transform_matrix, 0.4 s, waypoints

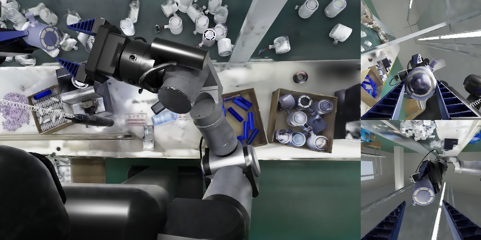R 364 78 425, 34 92 -19, -94 33 -9, 71. L 392 154 420, 10 -96 25, -33 21 92, 54. Camera 154 -198 855, 10 6 -99, 0 -100 -6
right matrix: 0.014 -0.939 0.343 0.364 -0.212 0.332 0.919 0.078 -0.977 -0.085 -0.194 0.425; gripper: 0.071
left matrix: 0.938 -0.330 0.105 0.392 0.180 0.207 -0.962 0.154 0.296 0.921 0.254 0.420; gripper: 0.054

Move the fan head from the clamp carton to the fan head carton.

right matrix: 0.014 -0.939 0.343 0.380 -0.212 0.332 0.919 0.121 -0.977 -0.086 -0.194 0.424; gripper: 0.072
left gripper: 0.013
